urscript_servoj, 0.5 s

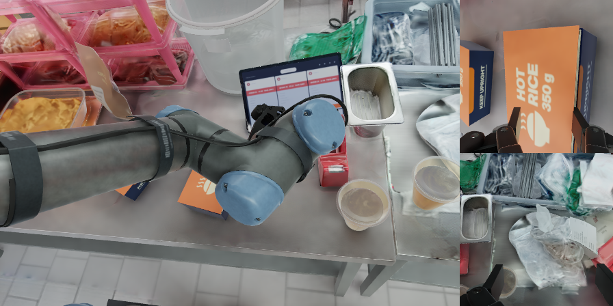R joints -73 -53 -112 -77 81 14, 367 -376 421, 49 -2 -87, -1 -100 2, 87. L joints -120 -98 -127 -58 129 -21, 350 144 82, 15 63 -76, -18 -74 -65, 50. Camera 44 -42 689, 49 25 -84, 13 -97 -21
servoj([-1.2778, -0.9227, -1.9500, -1.3523, 1.4120, 0.2430]) # right
rq_move(0) # right
servoj([-2.0888, -1.7056, -2.2165, -1.0191, 2.2447, -0.3704]) # left
rq_move(110) # left

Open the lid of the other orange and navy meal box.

servoj([-2.0300, -1.5914, -2.2056, -1.0786, 2.2110, -0.2863]) # left
